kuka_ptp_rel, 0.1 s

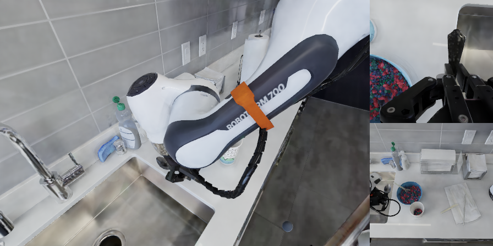R joints 23 22 18 -113 -18 122 27, 441 337 103, -5 -25 -97, -42 88 -20, 13. Camera 156 507 584, 67 -39 -63, -53 -85 -4

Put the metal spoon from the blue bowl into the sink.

PTP_REL {A1 0.18, A2 1.54, A3 -0.06, A4 0.45, A5 -0.23, A6 2.09, A7 0.49}
GRIP(0.0)
